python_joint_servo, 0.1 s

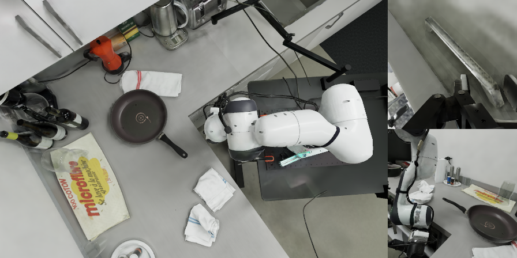R joints 2 84 -18 -102 -72 130 120, 289 -332 154, -30 -88 -36, 56 14 -82, 43. Camera 500 114 1448, -1 -19 -98, -100 7 0
arm.servo_j([0.039, 1.472, -0.308, -1.784, -1.263, 2.268, 2.095])
arm.gripper.move(0.043)

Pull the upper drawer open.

arm.servo_j([0.040, 1.473, -0.310, -1.784, -1.269, 2.274, 2.112])
arm.gripper.move(0.003)
